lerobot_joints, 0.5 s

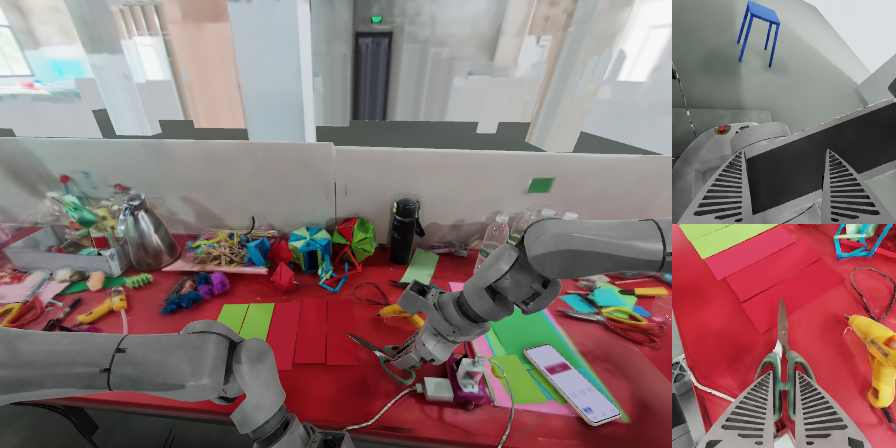R joints 48 -70 -118 -132 89 -47 -11, 425 -113 47, 23 35 -91, 82 -57 -1, 26. L joints -6 63 97 -136 -39 38 -45, 110 -6 2, -51 -51 -69, -86 32 39, 100. Base. Camera 42 26 612, 87 0 -49, 0 -100 -1
{"right_j1.pos": 47.6, "right_j2.pos": -69.7, "right_j3.pos": -117.8, "right_j4.pos": -131.9, "right_j5.pos": 88.9, "right_j6.pos": -47.3, "right_j7.pos": -11.3, "right_grip.pos": 21, "left_j1.pos": -5.9, "left_j2.pos": 63.2, "left_j3.pos": 96.8, "left_j4.pos": -136.4, "left_j5.pos": -38.5, "left_j6.pos": 38.3, "left_j7.pos": -45.3, "left_grip.pos": 83, "forward.pos": 0.0, "left.pos": 0.0, "turn_left.pos": 0.0}

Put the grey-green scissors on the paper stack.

{"right_j1.pos": 48.5, "right_j2.pos": -70.0, "right_j3.pos": -117.2, "right_j4.pos": -132.3, "right_j5.pos": 89.9, "right_j6.pos": -48.2, "right_j7.pos": -11.3, "right_grip.pos": 0, "left_j1.pos": -5.9, "left_j2.pos": 63.2, "left_j3.pos": 96.8, "left_j4.pos": -136.4, "left_j5.pos": -38.5, "left_j6.pos": 38.3, "left_j7.pos": -45.3, "left_grip.pos": 84, "forward.pos": -0.1, "left.pos": -0.1, "turn_left.pos": 0.0}
